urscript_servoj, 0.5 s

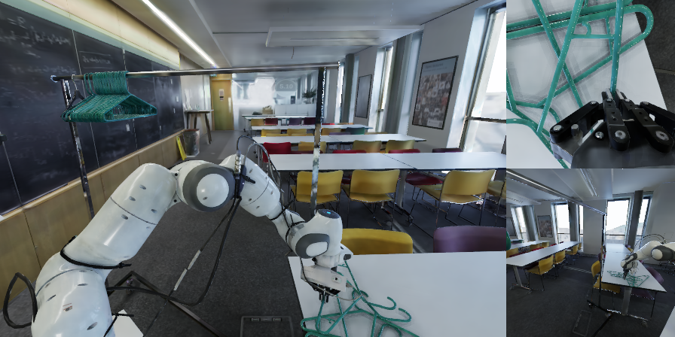R joints -10 44 -11 -96 13 141 -43, 642 -239 40, 3 -1 -100, -25 97 -2, 8. Camera -53 -527 734, 72 64 -28, 66 -75 -1
servoj([-0.1822, 0.7656, -0.1909, -1.6835, 0.2327, 2.4627, -0.7575])
rq_move(230)

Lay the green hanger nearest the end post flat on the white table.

servoj([-0.1899, 0.7852, -0.1814, -1.6724, 0.2336, 2.4728, -0.7833])
rq_move(138)
